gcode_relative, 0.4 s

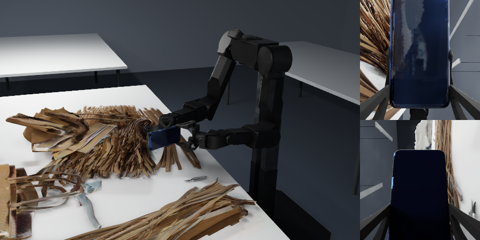R 488 147 171, 28 96 0, 0 0 -100, 82. L 435 144 171, 73 -68 -1, 1 0 100, 82. Camera 982 1691 839, -32 -88 -34, -94 34 0

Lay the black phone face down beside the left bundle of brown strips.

T1 G91 G1 X-0.1 Y0.2 Z-0.9 A-0.1 B-0.3 C0.0 S41.4
T2 G91 G1 X0.3 Y-0.3 Z-0.2 A0.0 B0.0 C0.2 S46.8
